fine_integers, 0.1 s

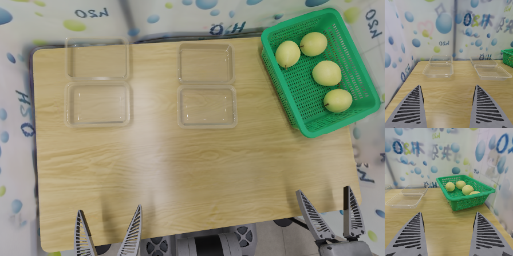R 336 -264 155, 92 -1 -39, -2 -100 -1, 119. L 339 256 157, 92 -1 -39, -1 -100 0, 119. Base. Camera 457 116 712, 11 -11 -99, -7 -99 10
33562,-26425,15546,26197,-354,17286,11884,33863,25632,15743,26113,-49,17332,11945,0,0,0

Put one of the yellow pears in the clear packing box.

33567,-26419,15522,26207,-355,17275,11884,33865,25632,15728,26118,-45,17321,11919,812,597,0
